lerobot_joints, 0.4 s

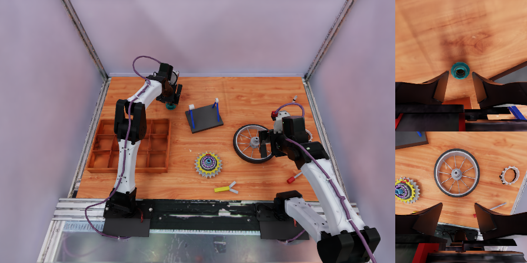R joints 11 49 46 -48 0 0, 216 -264 150, 61 12 -78, 19 -98 0, 87. L joints -13 137 116 -39 -1 0, 537 179 32, 47 -10 -87, -22 -98 0, 66. Camera -181 8 936, 51 3 -86, 2 -100 -2
{"right_j1.pos": 10.9, "right_j2.pos": 48.5, "right_j3.pos": 45.7, "right_j4.pos": -47.9, "right_j5.pos": 0.3, "right_j6.pos": -0.4, "right_grip.pos": 99, "left_j1.pos": -13.4, "left_j2.pos": 137.2, "left_j3.pos": 115.7, "left_j4.pos": -38.8, "left_j5.pos": -0.8, "left_j6.pos": -0.2, "left_grip.pos": 74}

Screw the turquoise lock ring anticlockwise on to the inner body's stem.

{"right_j1.pos": 10.9, "right_j2.pos": 48.5, "right_j3.pos": 45.7, "right_j4.pos": -47.9, "right_j5.pos": 0.3, "right_j6.pos": -0.4, "right_grip.pos": 100, "left_j1.pos": -13.5, "left_j2.pos": 137.9, "left_j3.pos": 113.1, "left_j4.pos": -36.3, "left_j5.pos": -0.9, "left_j6.pos": -0.2, "left_grip.pos": 74}
